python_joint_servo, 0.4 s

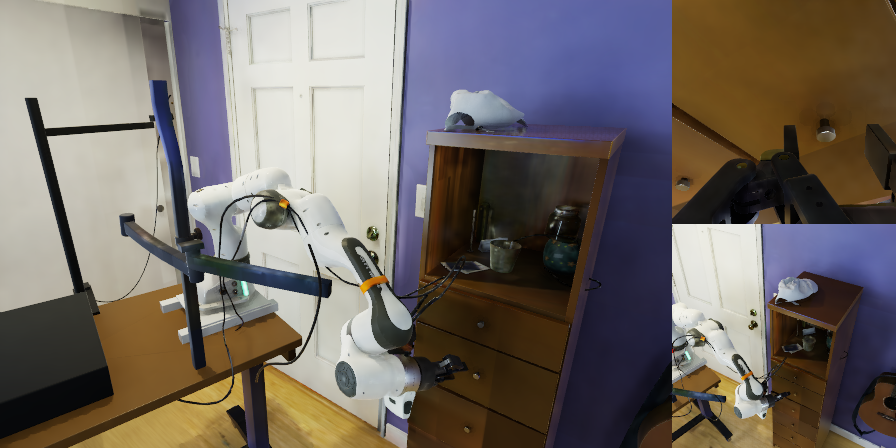R joints -78 70 -14 -67 97 105 -10, 743 264 -576, 14 94 -32, 57 19 80, 45. Camera 1202 -466 77, -75 58 -31, 61 79 0
arm.servo_j([-1.358, 1.221, -0.241, -1.175, 1.685, 1.826, -0.177])
arm.gripper.move(0.045)

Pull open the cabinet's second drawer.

arm.servo_j([-1.383, 1.269, -0.221, -1.114, 1.718, 1.825, -0.180])
arm.gripper.move(0.044)
